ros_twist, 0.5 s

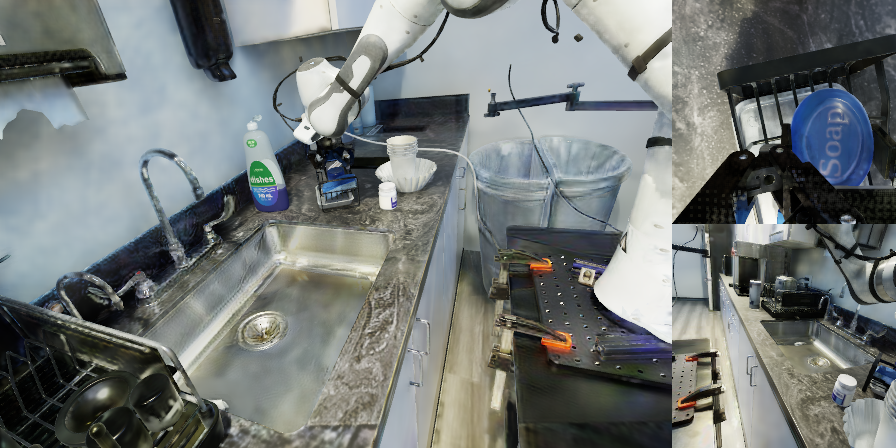R 677 -351 63, 7 -32 -94, -96 -27 2, 57. Camera 277 564 431, 37 -80 -48, -93 -35 -14

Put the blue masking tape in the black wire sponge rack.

twist: {linear: {x: 0.000, y: 0.001, z: -0.023}, angular: {x: 0.00, y: 0.00, z: 0.00}}
gripper: {position: 0.016}
